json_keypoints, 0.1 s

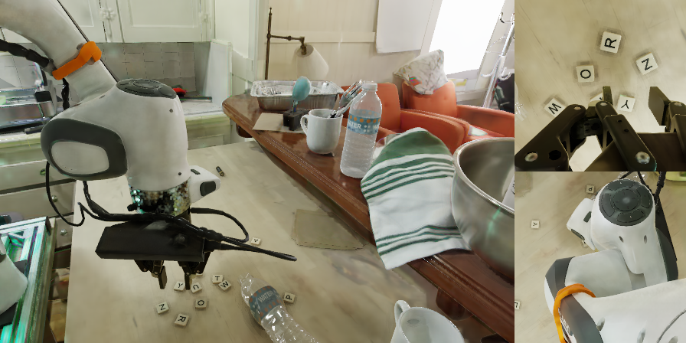R 333 -175 44, 2 2 -100, -89 46 -1, 42. Camera 280 -588 474, 40 79 -46, 90 -43 3
{"arm": {"points": [330.3, -176.8, 164.0, 360.4, -188.9, 44.4, 305.6, -160.8, 43.6]}}

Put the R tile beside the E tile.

{"arm": {"points": [324.9, -235.0, 155.0, 348.3, -254.7, 35.0, 301.4, -216.1, 34.9]}}
